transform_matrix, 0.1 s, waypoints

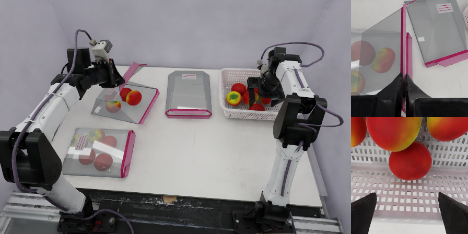R 450 -373 104, 23 0 -97, -1 -100 0, 87. L 465 202 242, 74 -45 -50, -34 -89 31, 3. Camera -129 -27 838, 57 3 -82, 1 -100 -3
right matrix: 0.972 -0.012 0.235 0.450 -0.013 -1.000 0.001 -0.373 0.235 -0.004 -0.972 0.104; gripper: 0.087
left matrix: 0.583 -0.337 0.739 0.465 0.060 -0.889 -0.453 0.202 0.810 0.309 -0.498 0.242; gripper: 0.003

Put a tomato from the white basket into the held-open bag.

right matrix: 0.926 -0.020 0.377 0.451 -0.047 -0.997 0.061 -0.380 0.375 -0.074 -0.924 0.104
left matrix: 0.584 -0.331 0.741 0.465 0.062 -0.892 -0.447 0.203 0.810 0.307 -0.500 0.241; gripper: 0.000
